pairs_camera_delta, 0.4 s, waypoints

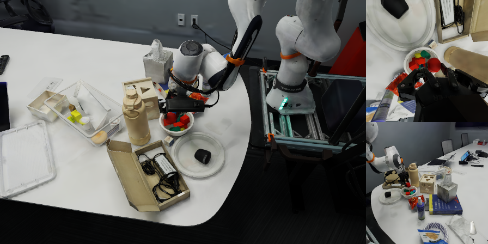R -48 -24 1016, -22 59 77, -96 2 -29, 47. Camera 857, 0 -67 -74

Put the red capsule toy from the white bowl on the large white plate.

position x=+6 y=-13 z=-26 rotation rx=-1.2 ry=+0.2 rz=+1.8 grip=-2
